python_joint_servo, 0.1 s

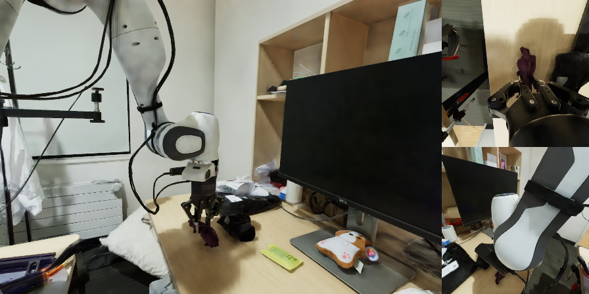R joints 23 20 -7 -138 8 159 97, 474 129 45, 0 1 -100, 100 6 0, 27. Camera 241 -441 387, 45 88 -15, 89 -45 2
arm.servo_j([0.408, 0.352, -0.127, -2.411, 0.140, 2.766, 1.691])
arm.gripper.move(0.027)

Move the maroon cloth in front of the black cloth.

arm.servo_j([0.445, 0.431, -0.139, -2.373, 0.145, 2.802, 1.768])
arm.gripper.move(0.000)
